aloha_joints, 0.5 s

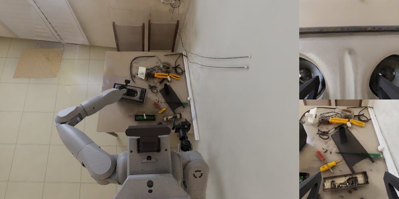R joints 57 -4 -6 146 -6 -23 0, 297 -247 247, 92 1 -40, 1 -100 0, 89. L joints 65 49 -95 -96 116 37 -45, 592 183 118, 30 -8 -95, -24 -97 0, 76. Camera 72 9 1413, 33 -2 -95, -2 -100 1
[1.141, 0.852, -1.651, -1.678, 2.018, 0.648, -0.780, 0.85, 0.990, -0.068, -0.100, 2.544, -0.113, -0.403, 0.001, 0.99]

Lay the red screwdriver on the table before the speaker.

[1.181, 0.880, -1.619, -1.761, 2.120, 0.661, -0.877, 0.85, 0.990, -0.068, -0.100, 2.544, -0.113, -0.403, 0.001, 0.99]
